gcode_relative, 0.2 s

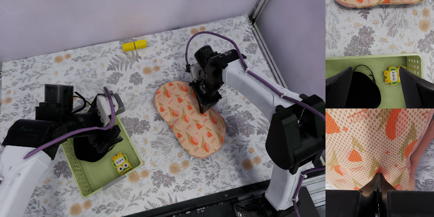R 365 -199 56, 0 21 -98, 18 -96 -21, 0. L 334 95 180, 11 -72 -68, -97 -23 9, 70. Camera 149 -3 772, 33 -8 -94, -24 -97 0

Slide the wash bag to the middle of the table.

T1 G91 G1 X-4.4 Y24.2 Z-0.5 A-0.2 B0.6 C-0.7 S0.0
